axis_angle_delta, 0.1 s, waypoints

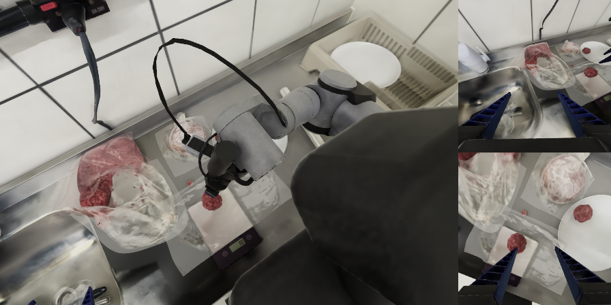R 314 19 111, 27 13 -95, 43 -90 0, 80. L 247 419 208, 77 -31 -56, -37 -93 1, 103. Camera 111 129 750, 35 -24 -91, -56 -83 0

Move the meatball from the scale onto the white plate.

right position: -1.5 4.1 -1.0; rotation: -0.45 0.86 0.25 4.7; gripper: 7.9
